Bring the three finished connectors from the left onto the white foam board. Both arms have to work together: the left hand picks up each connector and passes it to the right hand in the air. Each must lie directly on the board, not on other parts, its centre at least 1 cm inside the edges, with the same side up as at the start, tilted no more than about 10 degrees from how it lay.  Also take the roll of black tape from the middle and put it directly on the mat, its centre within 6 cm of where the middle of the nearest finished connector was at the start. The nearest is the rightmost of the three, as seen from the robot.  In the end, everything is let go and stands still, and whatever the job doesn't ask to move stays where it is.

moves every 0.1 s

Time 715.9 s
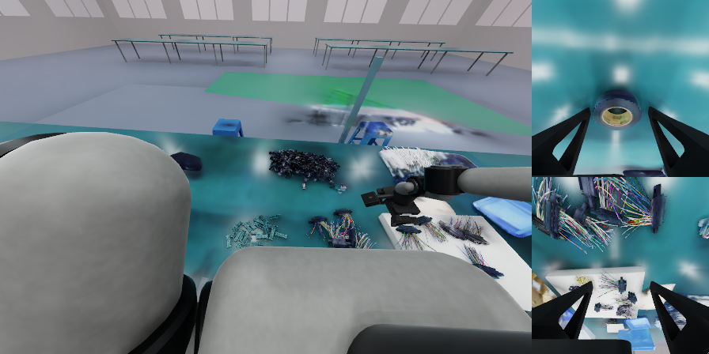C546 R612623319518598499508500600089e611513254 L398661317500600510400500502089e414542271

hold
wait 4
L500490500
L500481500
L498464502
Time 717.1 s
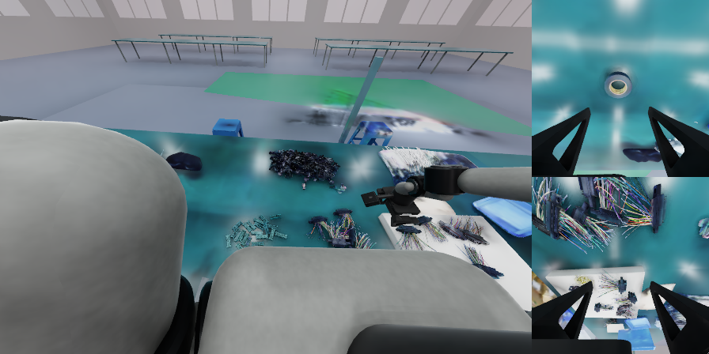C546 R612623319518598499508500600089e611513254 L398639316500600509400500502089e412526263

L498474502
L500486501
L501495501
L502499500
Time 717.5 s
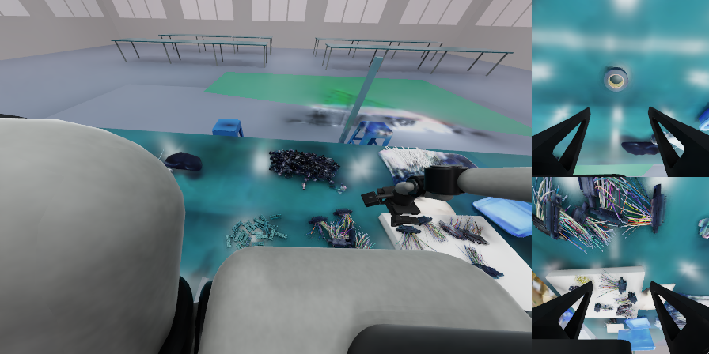C546 R612623319518598499508500600089e611513254 L397634316499600509400499502089e412523261

L502500500
L502500500
hold
hold
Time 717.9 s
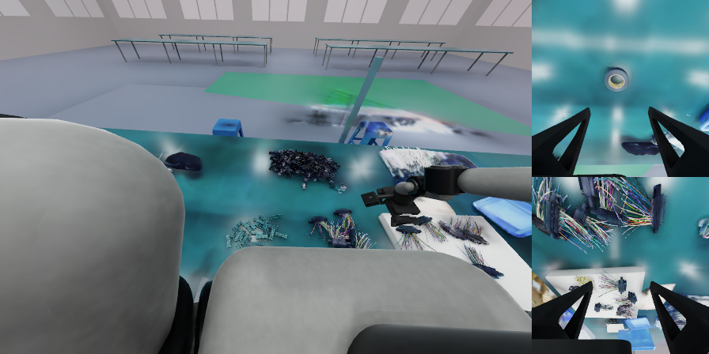C546 R612623319518598499508500600089e611513254 L397634316499600509400499502089e412523261

hold
hold
hold
hold
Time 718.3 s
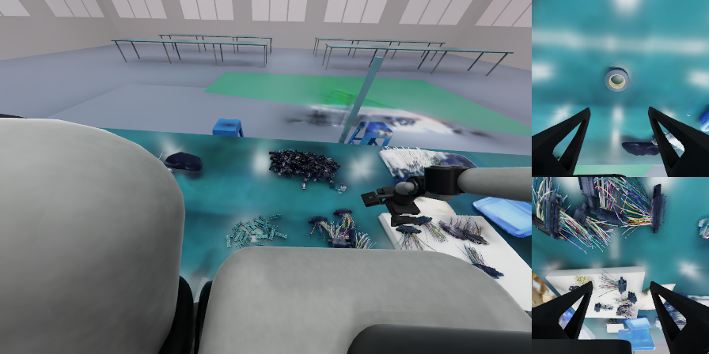C546 R612623319518598499508500600089e611513254 L398634316500600509400499502089e412523261

hold
hold
hold
hold
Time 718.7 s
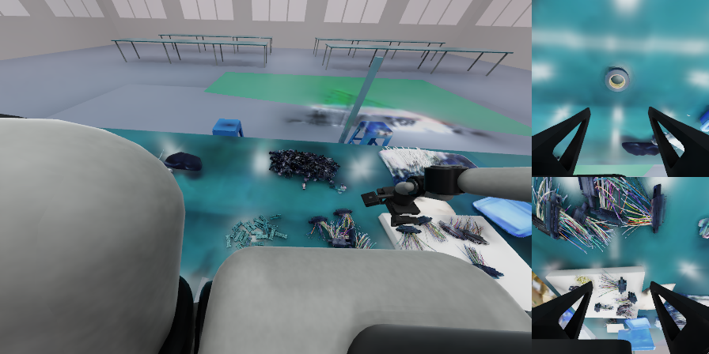C546 R612623319518598499508500600089e611513254 L398634316500600509400499502089e412523261

done
